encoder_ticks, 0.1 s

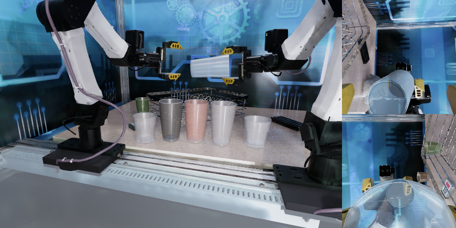R joints 19 82 41 33 -48 82, 329 -56 252, 38 92 -9, -1 -10 -100, 80. L joints -10 74 36 35 46 -85, 341 122 267, 56 -83 -6, 0 -8 100, 93. Camera -508 -101 294, 92 28 -27, 29 -96 0
2268,2983,2516,2422,1506,2984,80,1937,2892,2455,2443,2577,1079,93

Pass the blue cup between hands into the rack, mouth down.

2270,3007,2521,2506,1533,3042,39,1929,2912,2449,2510,2597,1041,93
